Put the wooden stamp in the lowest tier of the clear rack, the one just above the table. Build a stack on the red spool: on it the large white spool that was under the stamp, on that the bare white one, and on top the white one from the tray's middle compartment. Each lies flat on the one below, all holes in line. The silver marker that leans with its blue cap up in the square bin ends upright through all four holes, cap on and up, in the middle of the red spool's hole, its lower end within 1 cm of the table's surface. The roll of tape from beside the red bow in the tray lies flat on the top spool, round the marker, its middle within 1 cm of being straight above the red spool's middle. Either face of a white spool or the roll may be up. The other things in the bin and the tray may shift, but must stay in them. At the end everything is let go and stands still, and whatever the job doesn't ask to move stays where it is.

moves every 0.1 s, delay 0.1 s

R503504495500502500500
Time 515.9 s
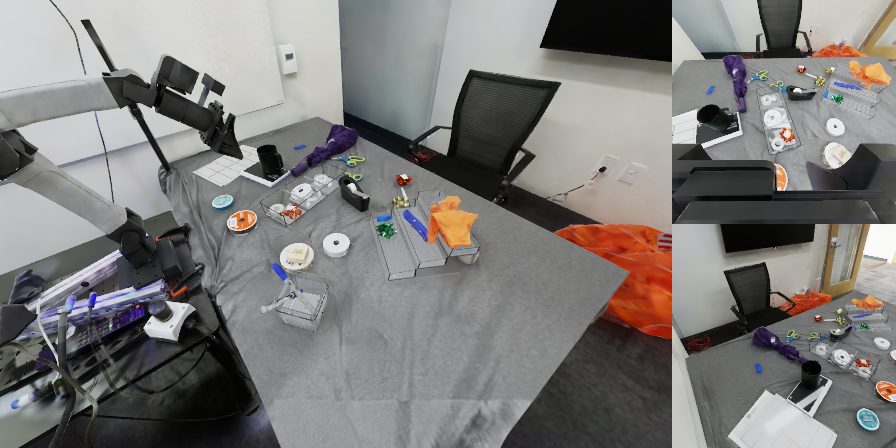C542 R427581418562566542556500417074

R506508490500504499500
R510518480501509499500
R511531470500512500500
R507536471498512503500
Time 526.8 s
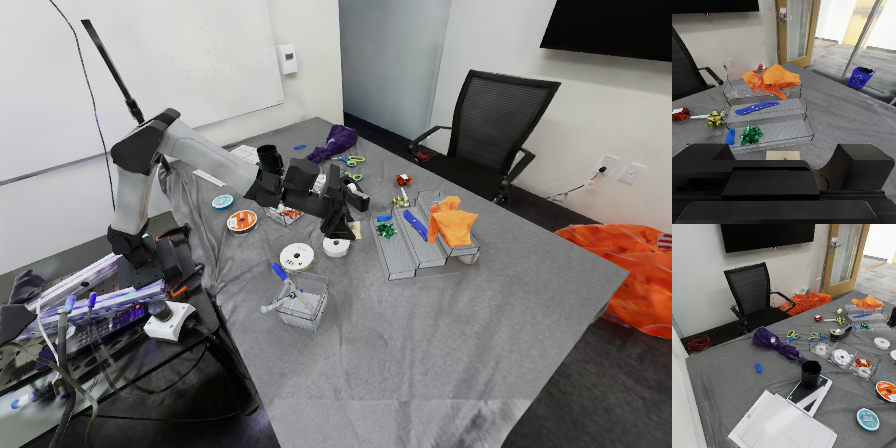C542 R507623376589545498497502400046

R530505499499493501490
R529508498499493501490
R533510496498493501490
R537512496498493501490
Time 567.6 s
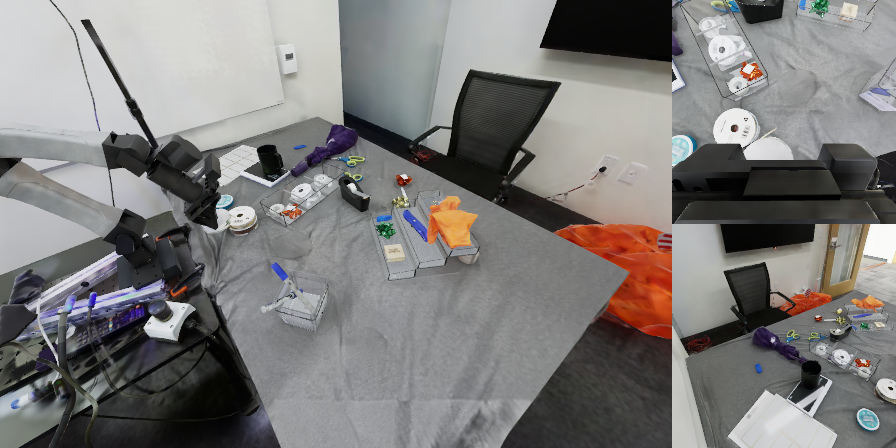C542 R407619386547586519539499408033

R478515529500480501500
R484515524500484501500
R492514519500489501500
R497513516500492501500
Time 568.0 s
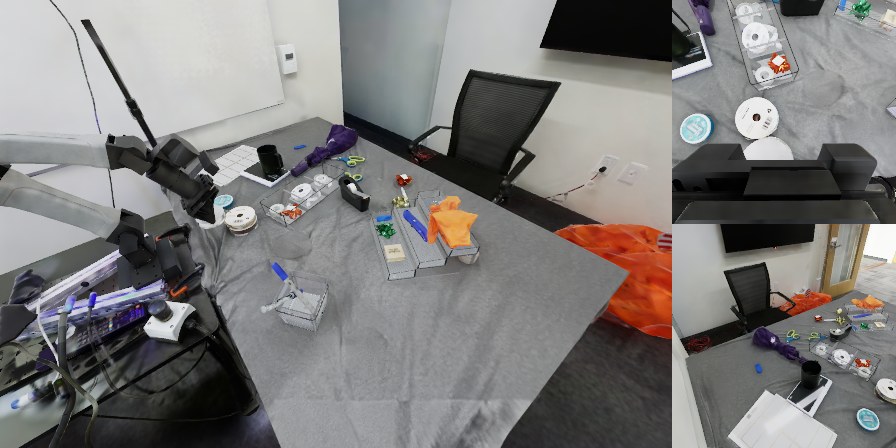C542 R402621394542586527555499417033

R499512515499493502500
R498510513499493502500
R500506512500494500500
R502501511502495498500
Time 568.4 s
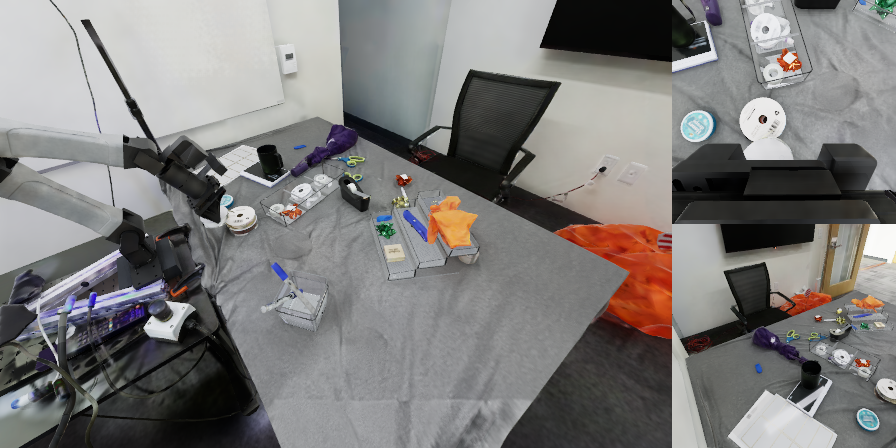C542 R403625399538588528560500420033

R502500510502496498500
R503499510502496498500
R503499511502496499500
R504498512502496498500
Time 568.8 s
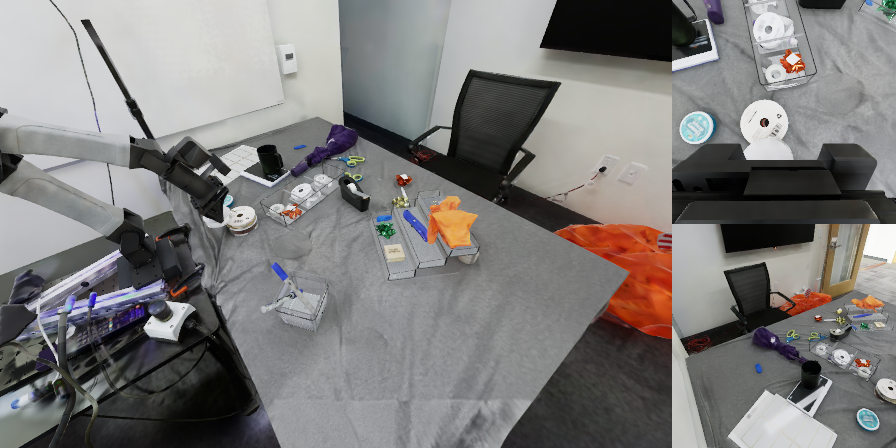C542 R404627400537588528561500421033

R503496511502496498500
R502495509502497497500
R502494507502497497500
R501494506502497497500
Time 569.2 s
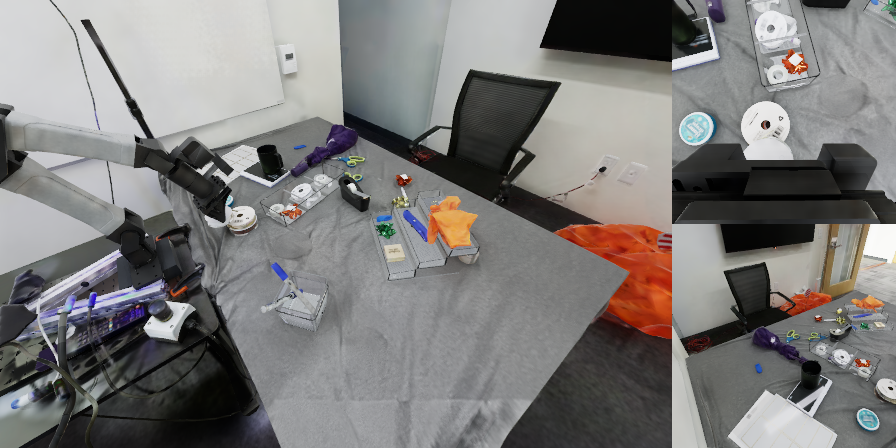C542 R404627402536589529563500422033

R501494505502498497500
R501494505502498497500
R502495505502498497500
R502495504502499498500
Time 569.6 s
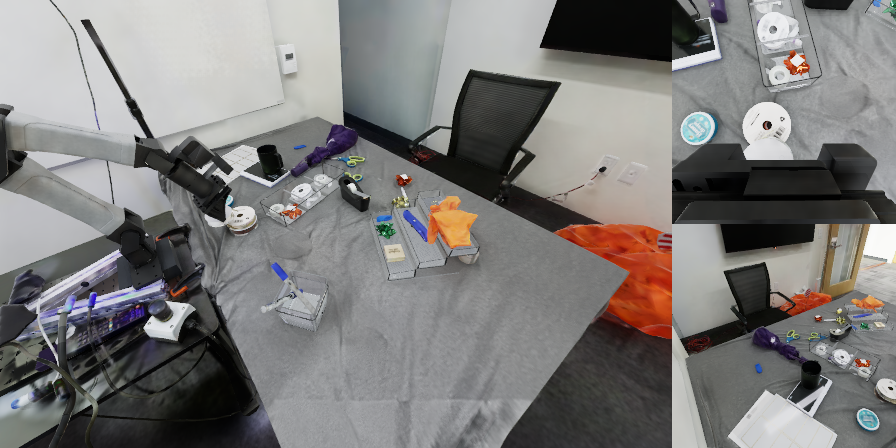C542 R404627402537588529563500423033

R501496502
R500497501
hold
hold
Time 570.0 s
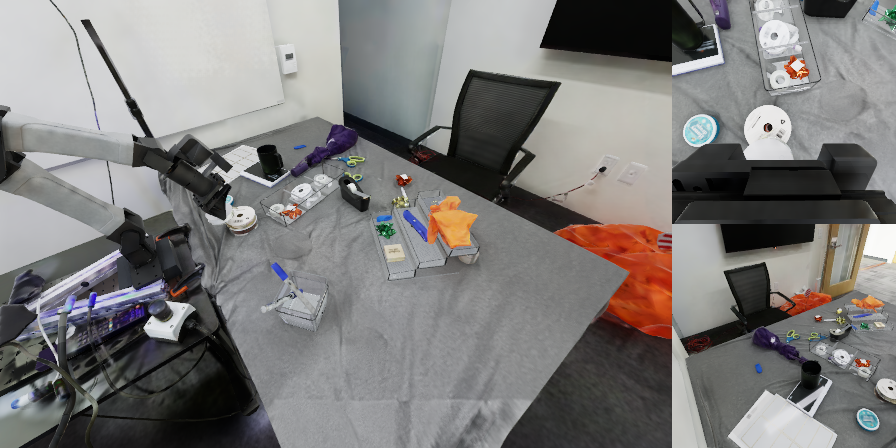C542 R405626403538587531564499423033

hold
hold
R502501503500499500500
R505501505501499499500
R511502512501498498500
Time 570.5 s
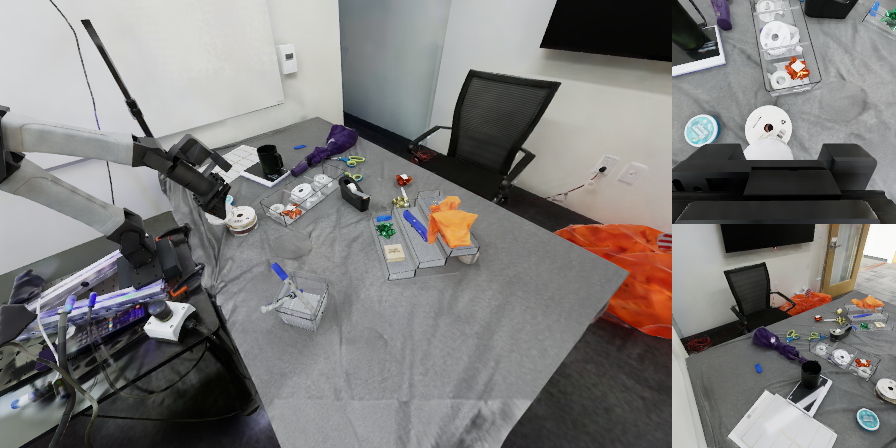C542 R405625404538587532564500423033

R516505517501498498500
R519507520501498498500
R518508518501498499500
R512507512
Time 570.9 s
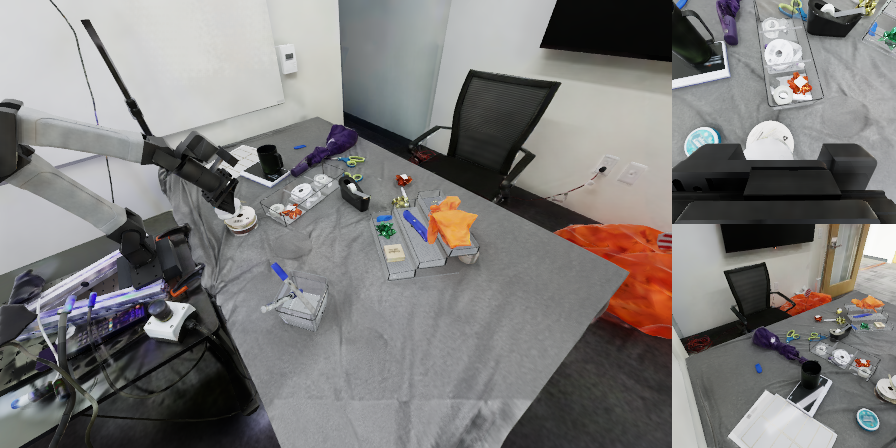C542 R411625410542584536566499425033

R510509510499499500500
R509510510
R507510508499499501500
R503513503498500503500
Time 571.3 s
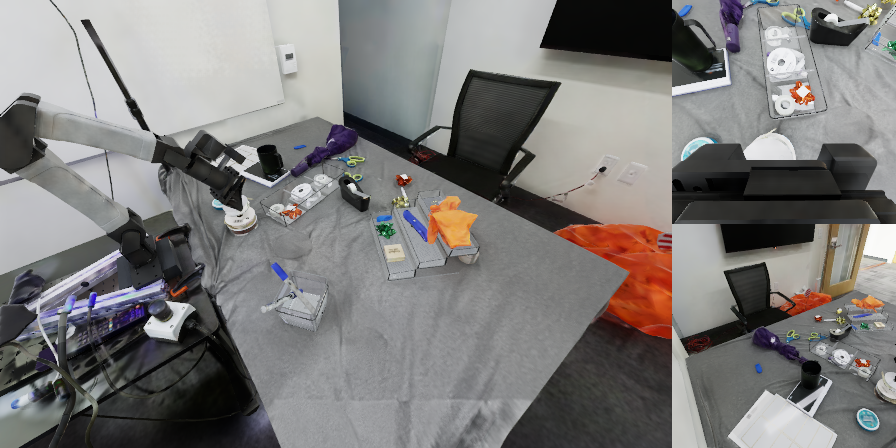C542 R415627414542583537567499426033

R501514500497500503500
R500514499497500504500
R499513498497500504500
R499513498497500503500
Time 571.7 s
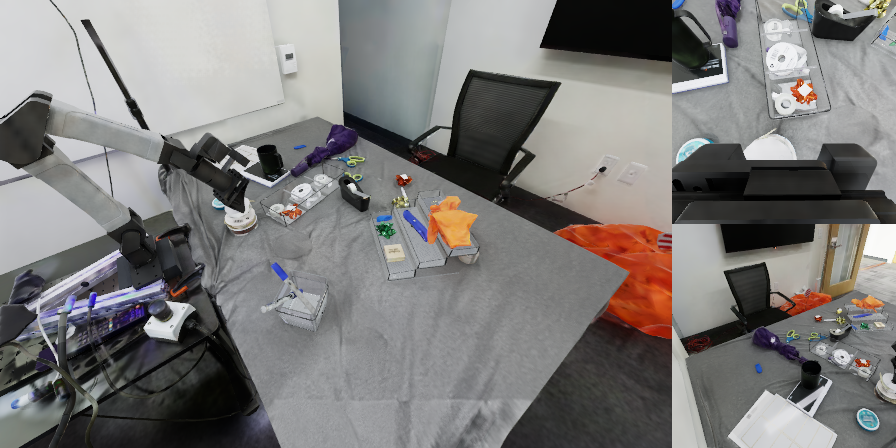C542 R415629414540584536567500426033

R498513498497500503500
R498512498497500503500
R497512497497500504500
R498510497497500503500
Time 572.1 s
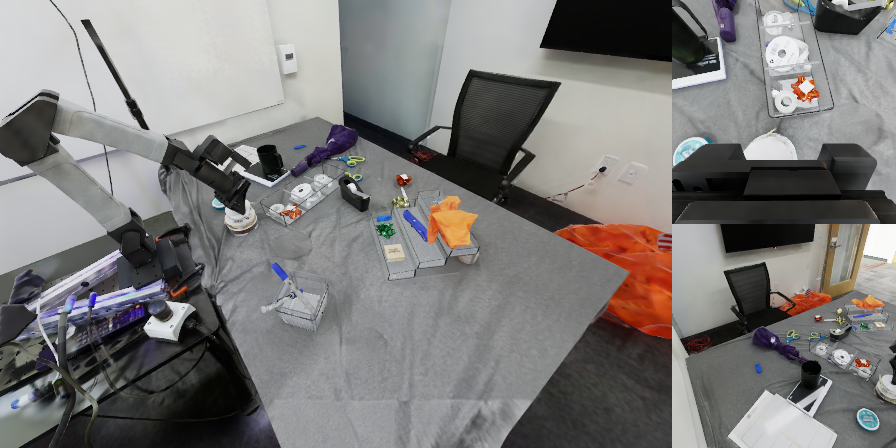C542 R415631414538586535567500426033

R499508498498500502500
R499507498
R499506498
R499506498
R499506498
R499505499
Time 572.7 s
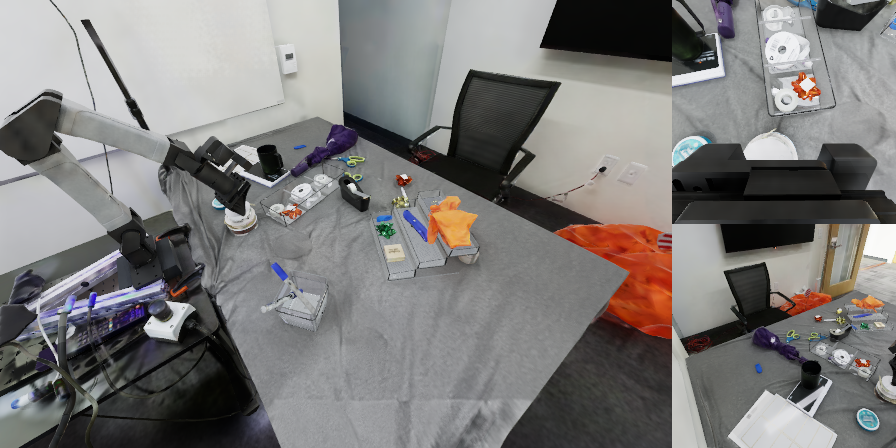C542 R415633414537586534568500426033

R500504499
R500502499
hold
hold
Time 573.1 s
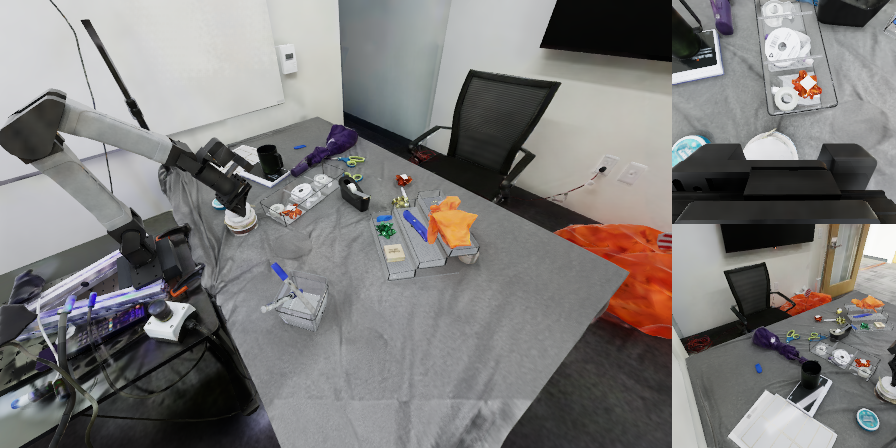C542 R415633414536587533568500426033

hold
R500501499500500500514
R500500499500500500507
hold
R499500499500500500495
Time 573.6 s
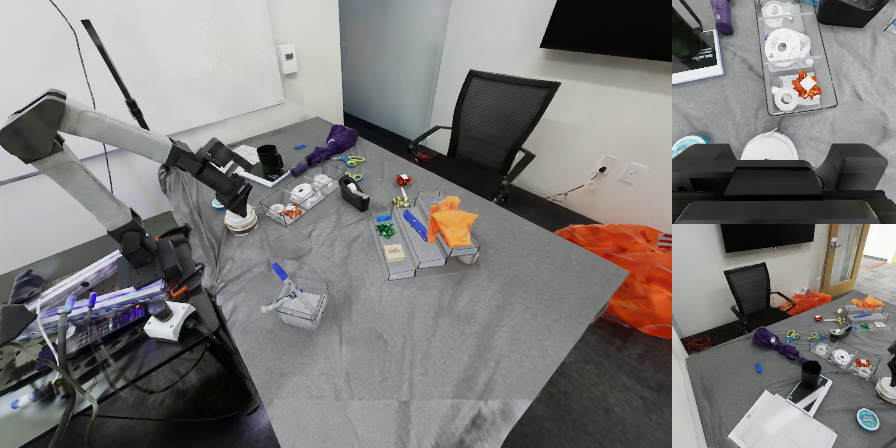C542 R415633414537587534568500426040

R500498500
R501495500501500499500
R503486502503500496500
R505478504505500493500
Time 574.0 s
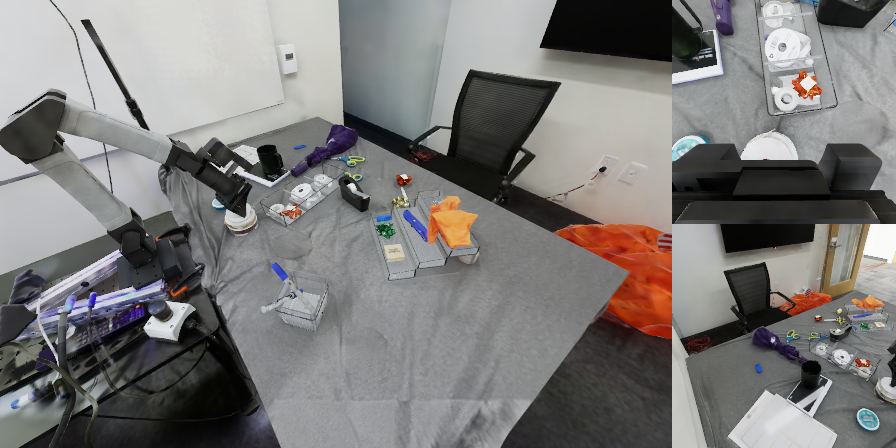C542 R415633414537587534568500426039

R507469505507500490500
R507464505508501489500
R508464505508500489500
R510464506508500489500
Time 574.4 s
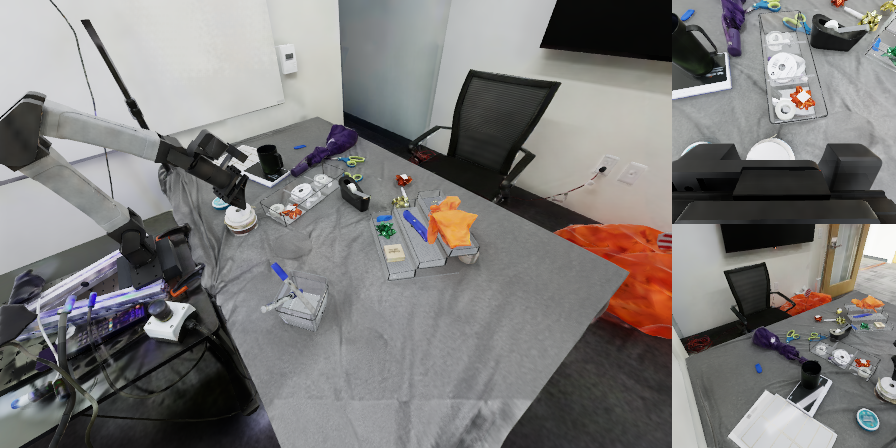C542 R417625416544581539568499426039

R520471512505500490500
R531475519503499491500
R528482516502500493500
R529492514499500496500
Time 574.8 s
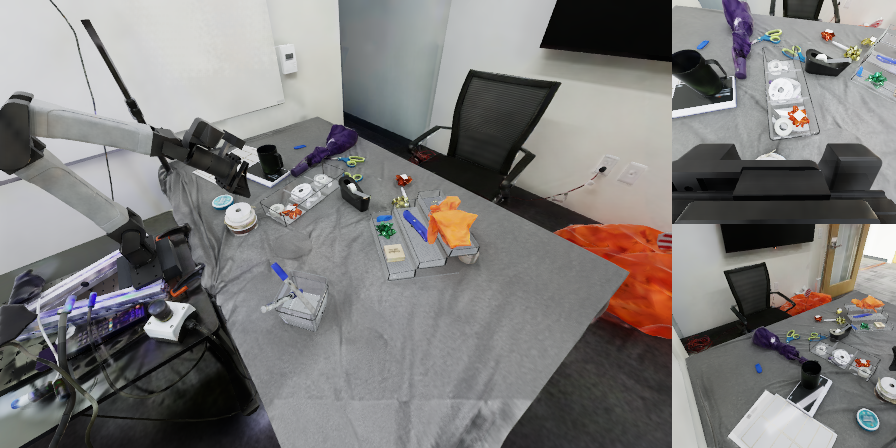C542 R423617420551573545568497427039

R532498513497500498500
R540499517496500498500
R542499517496500497505
R543499517496500496505
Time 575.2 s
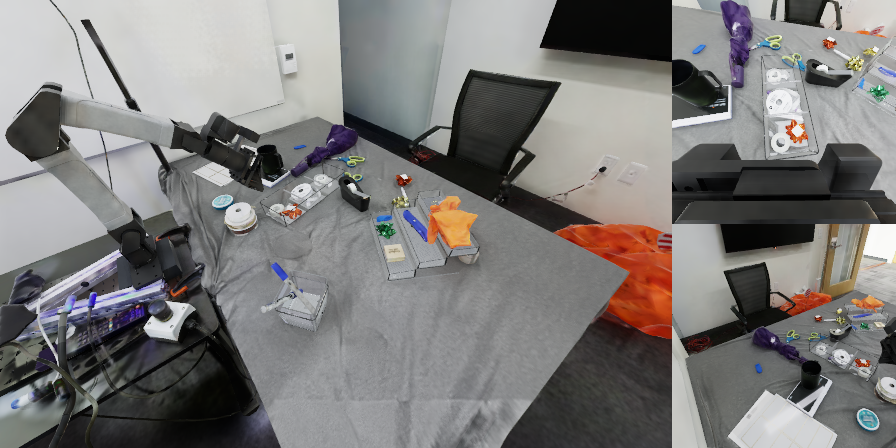C542 R433617427551574544570494429040

R543500516496500496500
R541502519496499496500
R539504520495498496500
R534505520495498497500
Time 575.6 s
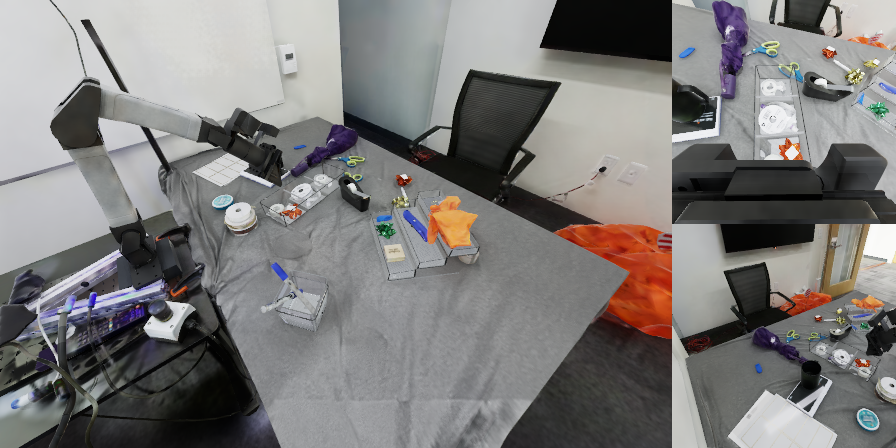C542 R446618434552574543571490430044

R524504513496499498500
R518506510497499498500
R514507510497499499500
R514509511497499499500
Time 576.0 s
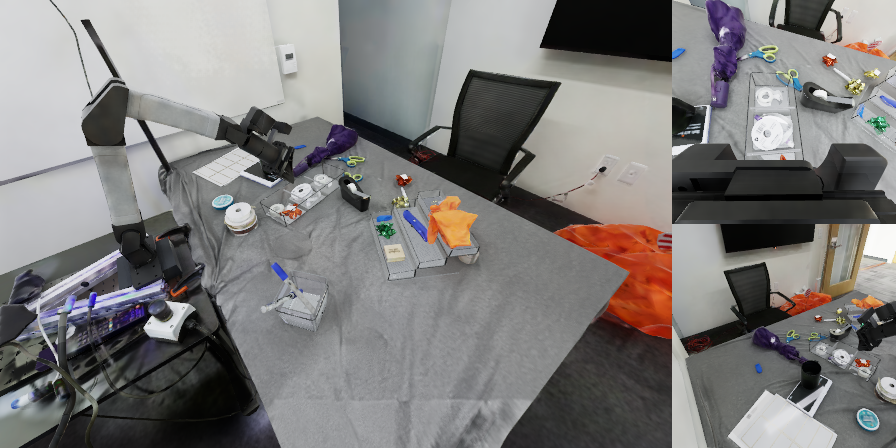C542 R454620439553574542572487432044

R512508510497499499500
R509506509
R507504508
R505503506
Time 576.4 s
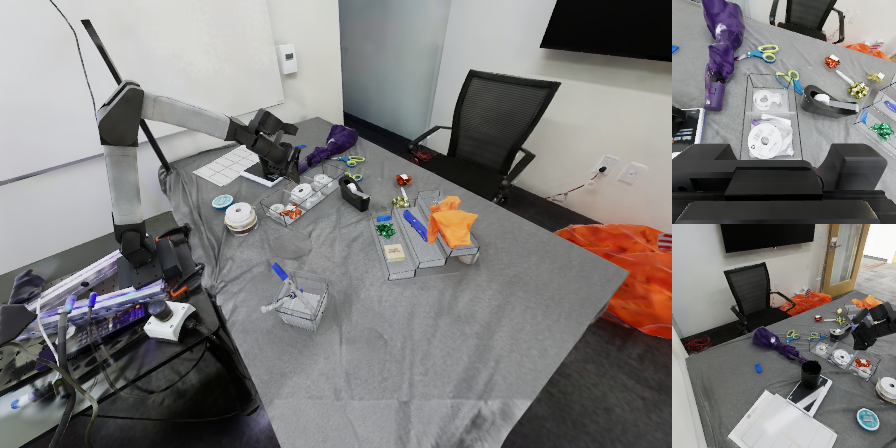C542 R458622442553574541573486433044

R505504506
R505506506498499500500
R505507507
R503507506
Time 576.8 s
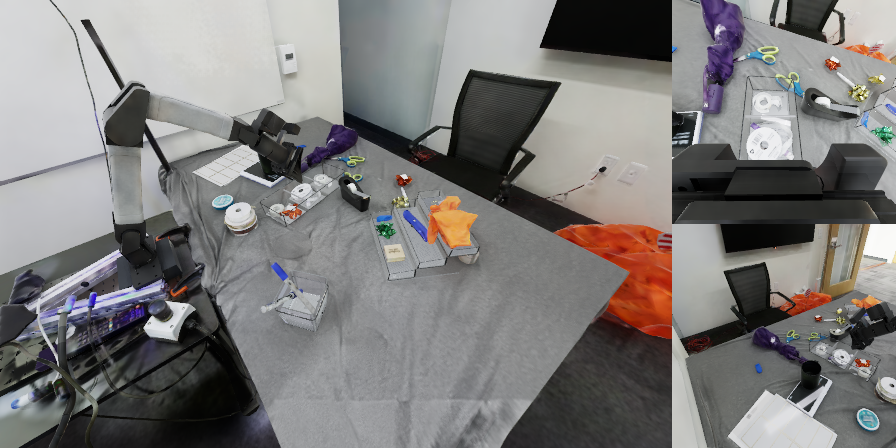C542 R460623444553574541573485434044

R502505504
R501502503
R501501503
R501501503
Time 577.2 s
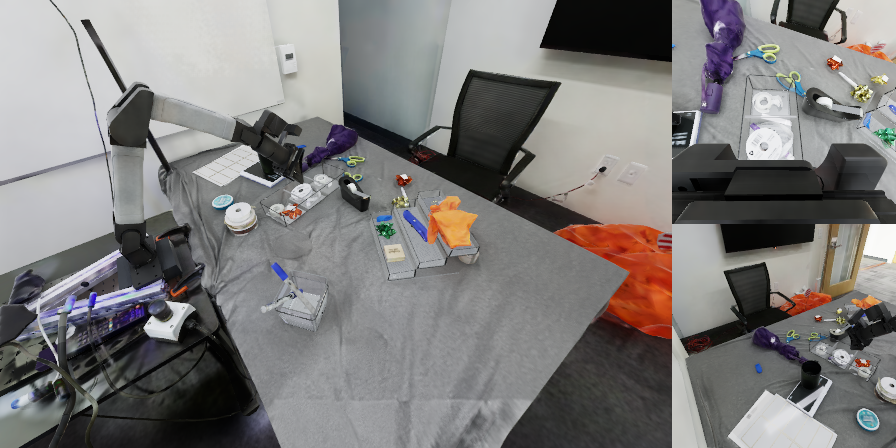C542 R460624444552575541574485434044

R500502502
R500502501
hold
hold
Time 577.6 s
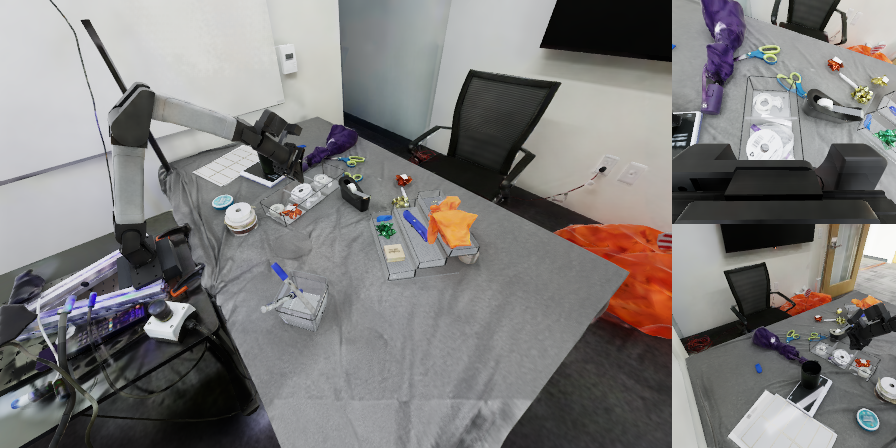C542 R460624445552575541574485434044

hold
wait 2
R501503502
R502507504501500499500
R504516509501499499500
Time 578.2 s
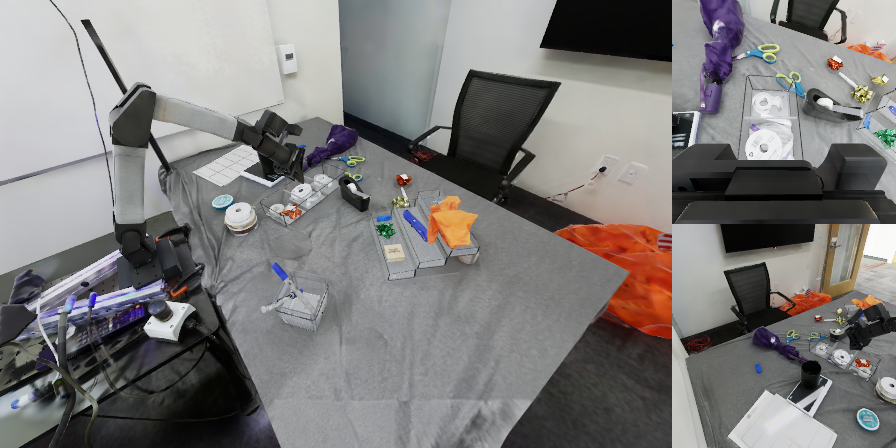C542 R460625445552575541574484434044

R506523513501499498500
R505528512
R504526511501499500500
R505518509
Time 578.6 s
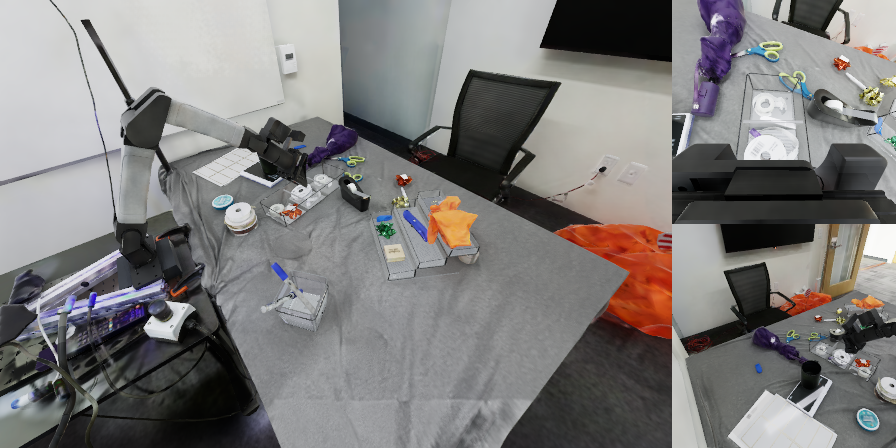C542 R462633449553574542574484435044

R505512507
R504509506
R502508505501499499500
R501506504
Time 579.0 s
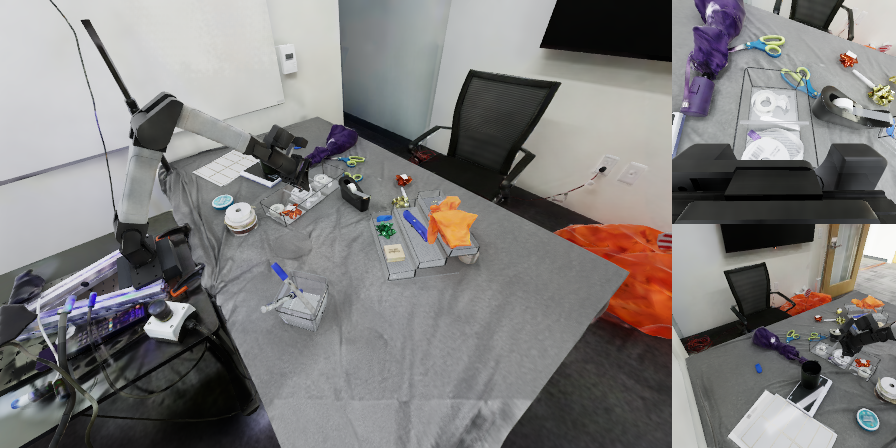C542 R463638450553574542574483435044

R501506502500500500500
R500507501
R500506500500500501500
R500505500
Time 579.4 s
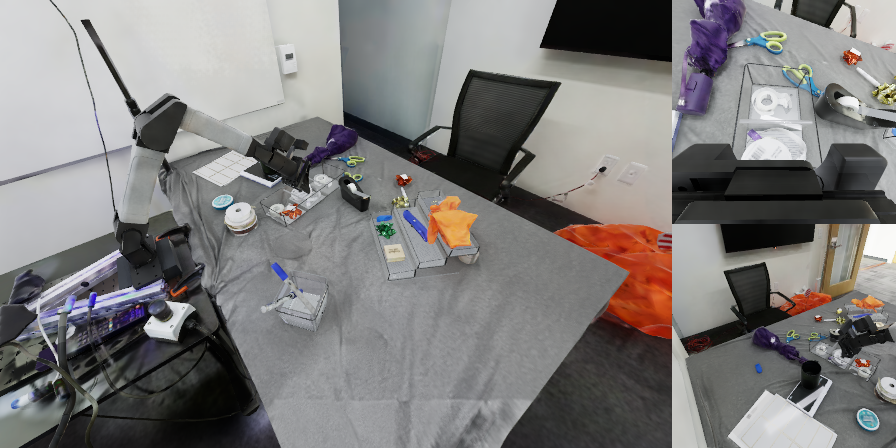C542 R463640451552574542575483436044

R500505500
R500503501
R500502501
hold
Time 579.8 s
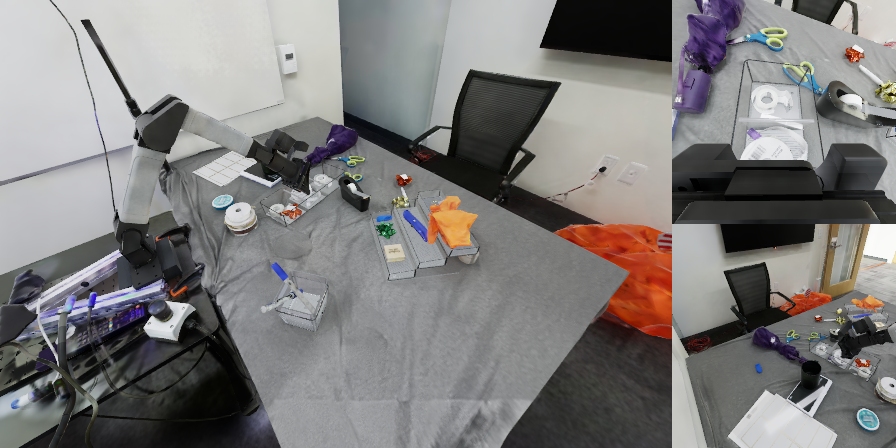C542 R463641451552575541575484436044

hold
R501501501501500500495
R501501501501500500495
R500501500500500500493
R500500500500500501493
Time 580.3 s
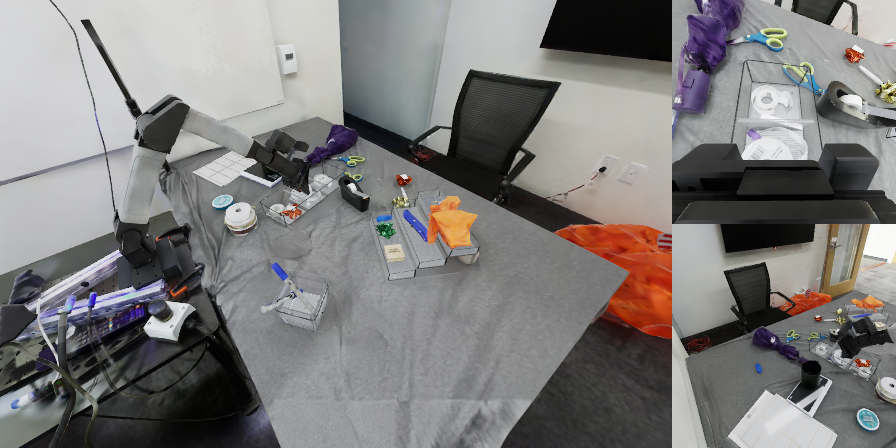C542 R463642451552575541575483436037

R500500500500500500495
R500500500500500500493
R500500500500500500495
R500500500500500500495
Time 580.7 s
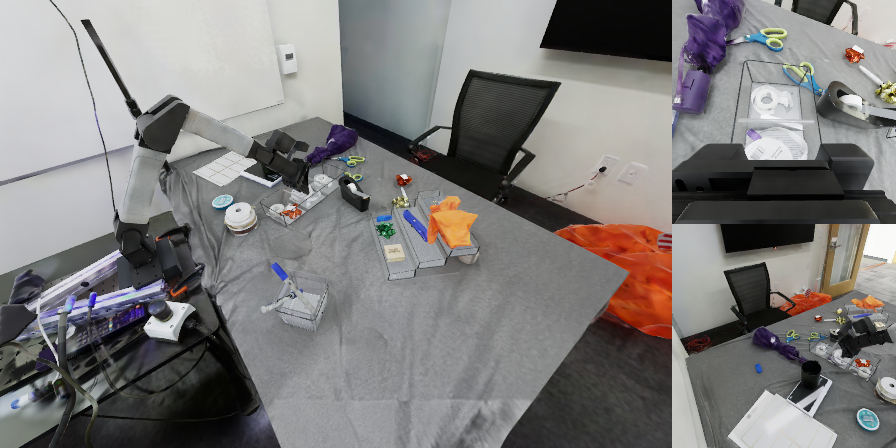C542 R463642451552575541575483436031

R500498500500500500507
R500497500
R501492501501500499500
R502487502502500498500
R503480503503500497500
R505473503504500496500
R506465504505500494500
R507456505506500493500
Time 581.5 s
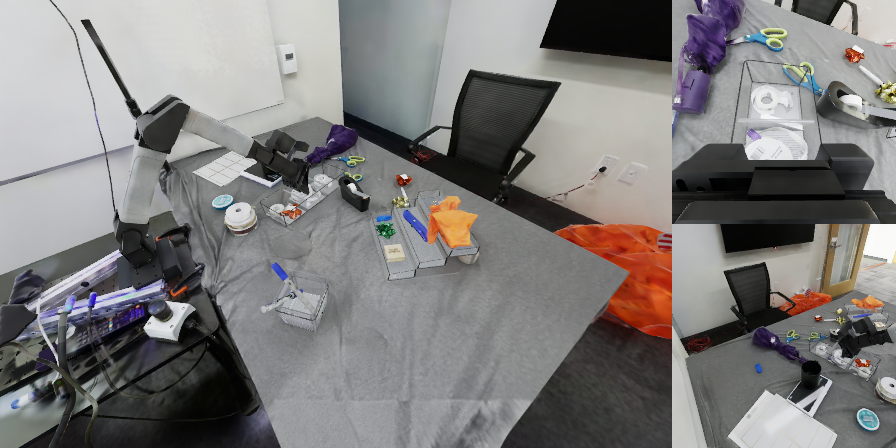C542 R463642451552575541575483436030

R508446505507500491500
R509439506508500490500
R508437505509500490500
R507437504508500490500
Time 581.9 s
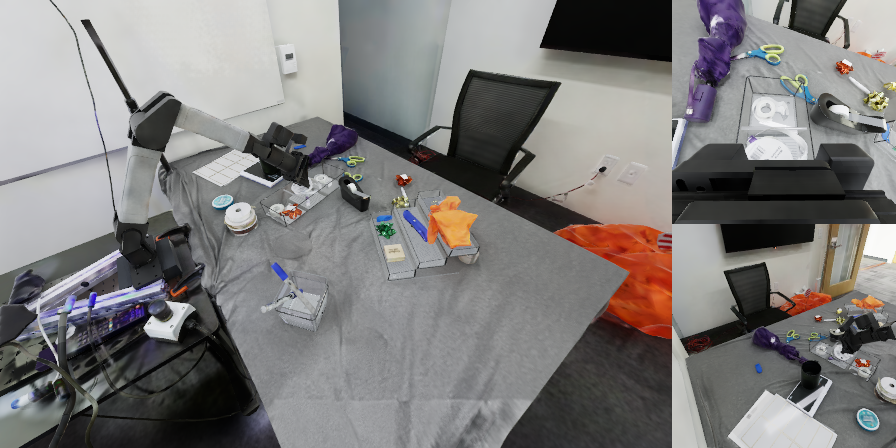C542 R465633452556570544574482435030

R500440499508501491500
R494440495507501492500
R481450485505501496500
R469464476502501501500
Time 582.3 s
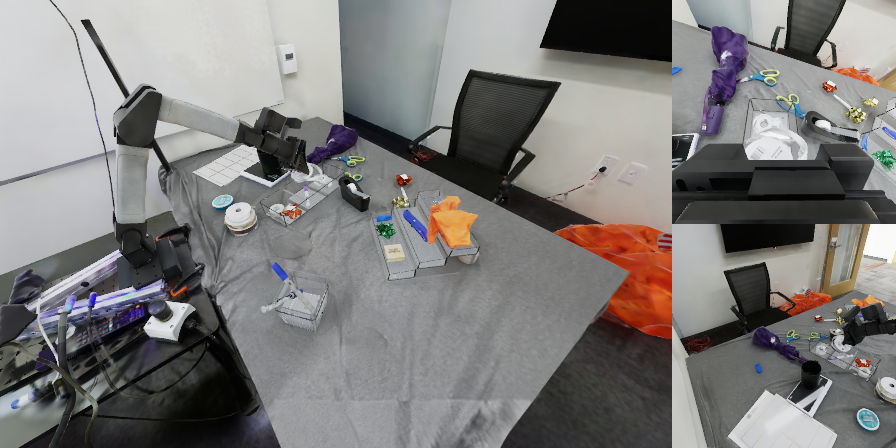C542 R465619453561563549573481434030

R465479474500502504500
R464486474500502505500
R461489473500502505500
R458488472500502505500
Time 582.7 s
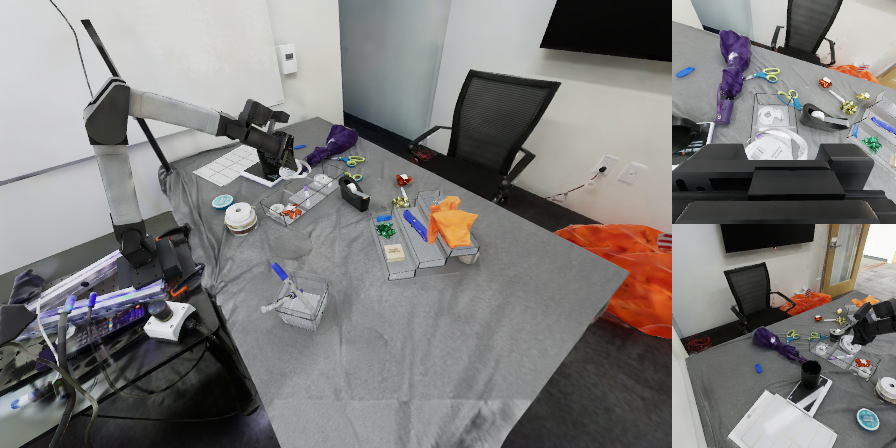C542 R456614445559566547573483433030

R469488480501502503500
R469488481501501503500
R465492478500501504500
R457495473499501506500
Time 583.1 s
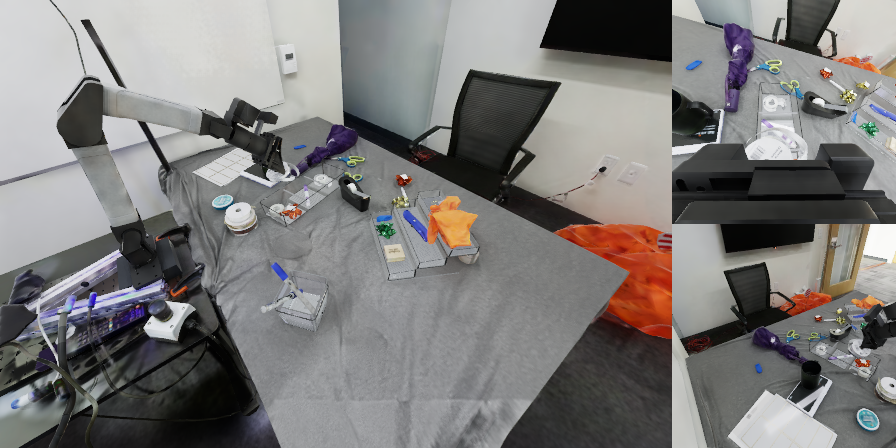C542 R447612439556569545572485433030

R468493482501501503500
R468493482501501503500
R464496479500501504500
R457498473499501506500
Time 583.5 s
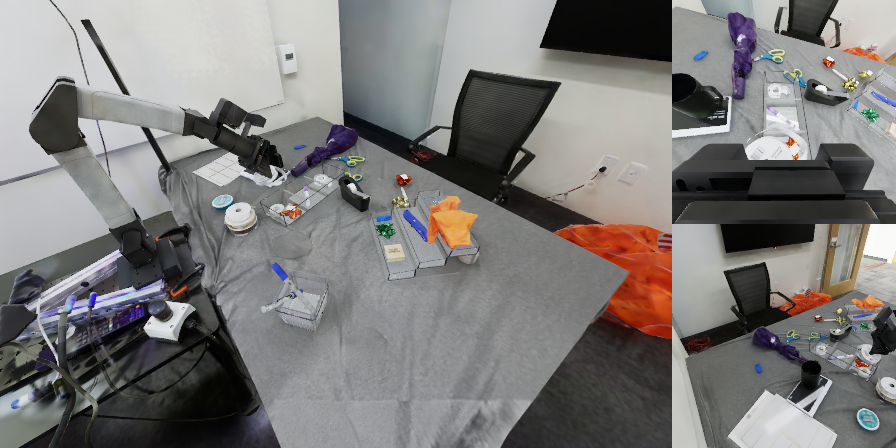C542 R437611433553573543573487433030

R468496482501501504500
R469497481501501504500
R465500477500501505500
R457502471499501506500
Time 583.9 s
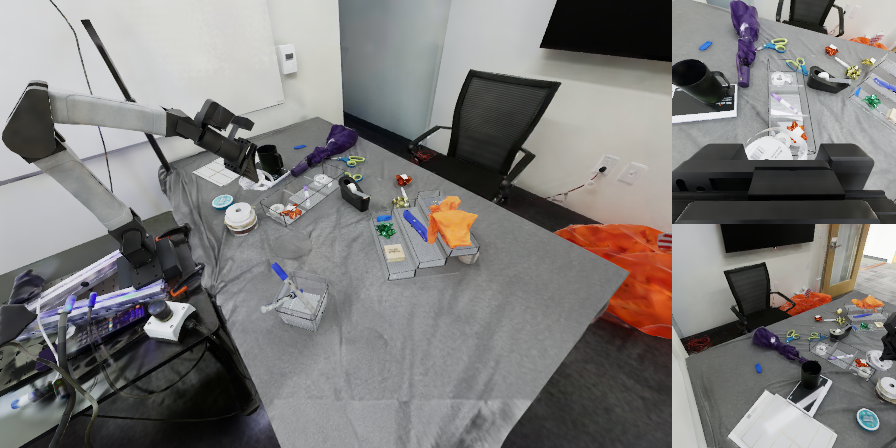C542 R427611426550576541573490432030

R469500481501501504500
R471500481501501504500
R467504476500501505500
R459507469499502507500
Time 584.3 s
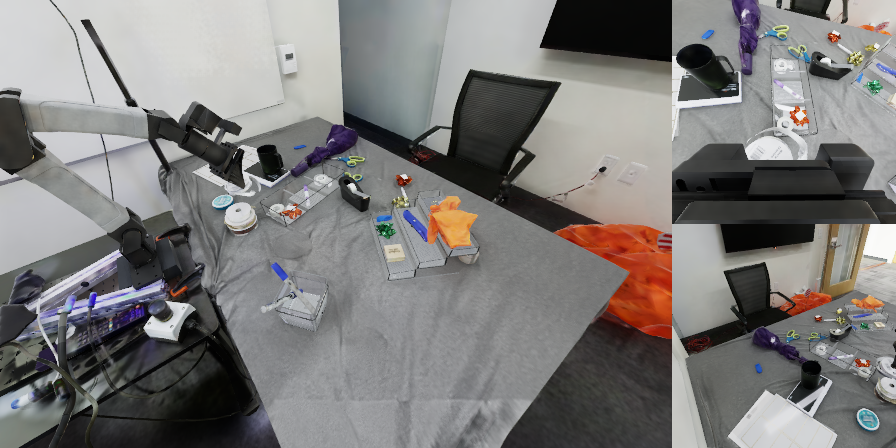C542 R418611419546579539572492432030

R471504479501502504500
R472504480501502504500
R468508476500502506500
R461511470499502507500
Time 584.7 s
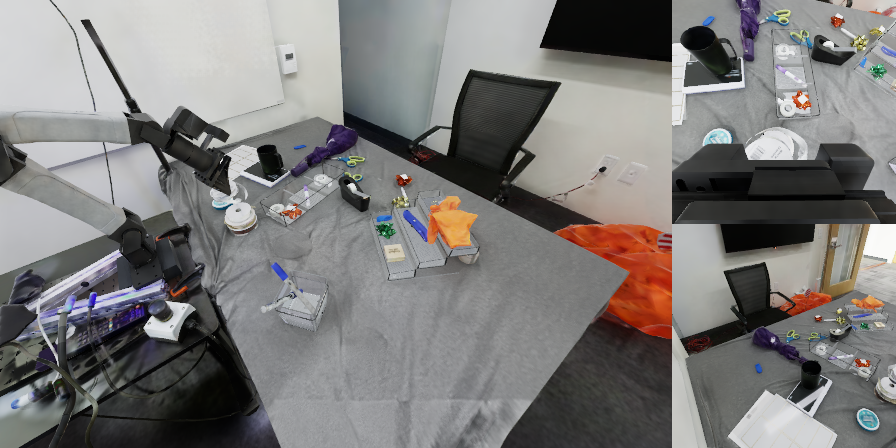C542 R409611412543582537572494431030

R472508479501502505500
R476512483501502505500
R478518484500502506500
R478520483499502506500
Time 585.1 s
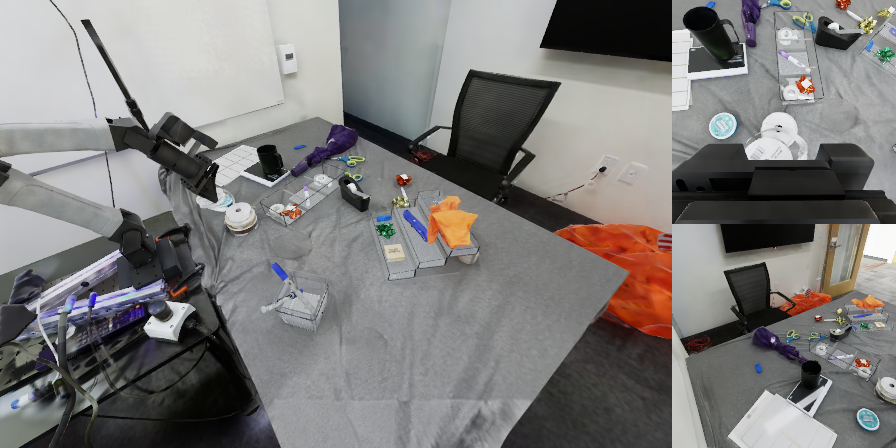C542 R401613406539584536572496431030

R489517491499502505500
R498514498500503503500
R502514501500503503500
R502514501500503503500
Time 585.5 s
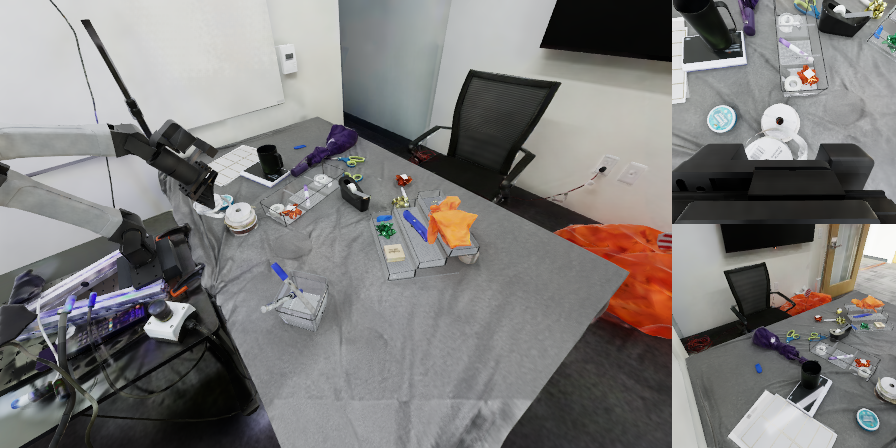C542 R399617405537586535572498430030

R501513499500502503500
R501511499500502503500
R501510499500502503500
R501509500
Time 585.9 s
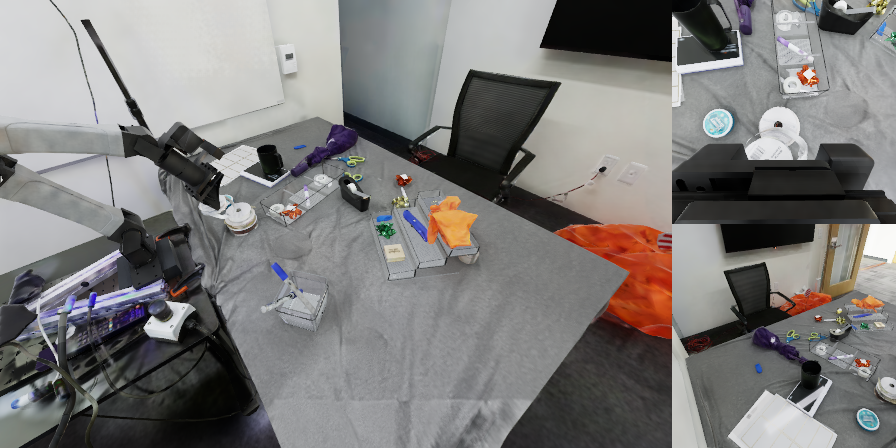C542 R402619406536587534571498429030

R502506501
R500504500
R499502499
hold
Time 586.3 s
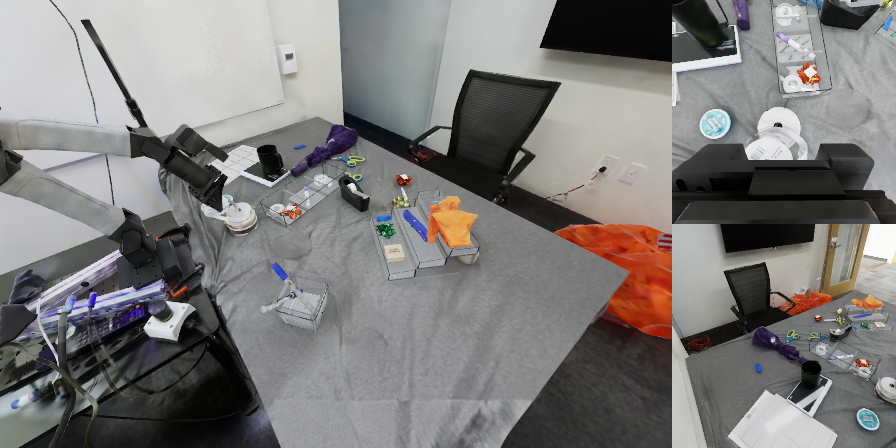C542 R402621407535588533571498429030

hold
hold
R498500499
R498501499
R498501498
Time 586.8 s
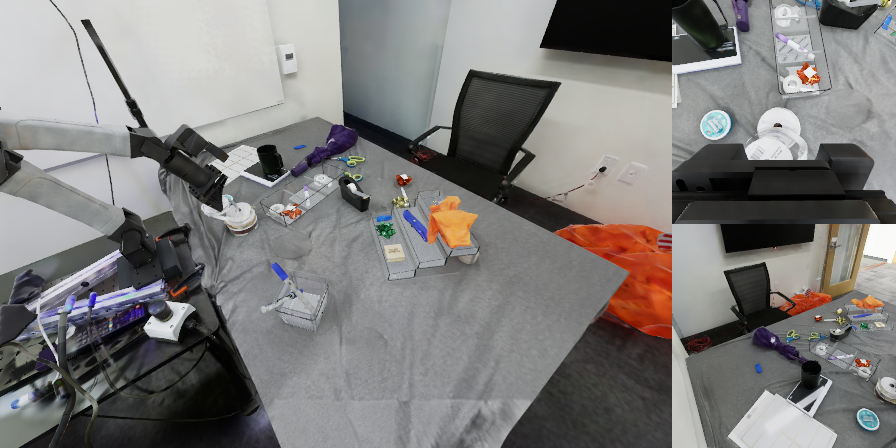C542 R402621407535588534570499429030

R498501498
R498501498
hold
hold
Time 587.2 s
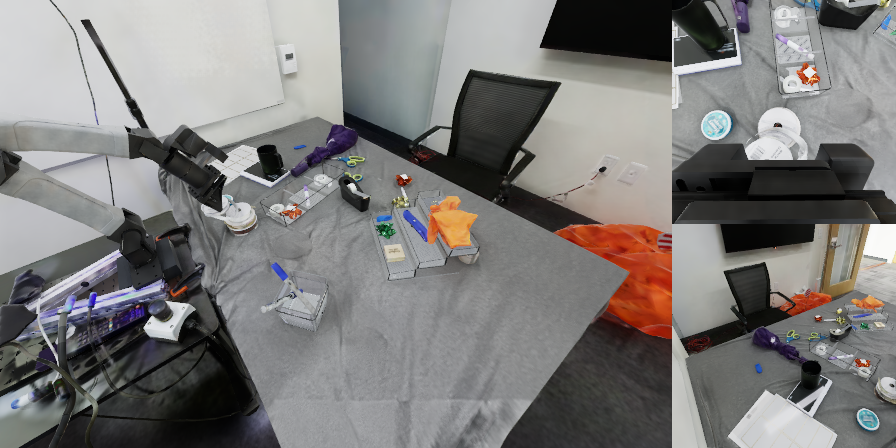C542 R402621407535587534570500428030

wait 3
R503500502500500499500
R506500504
R514501508501501498500
R521503512502501497500
R526504514502502497500
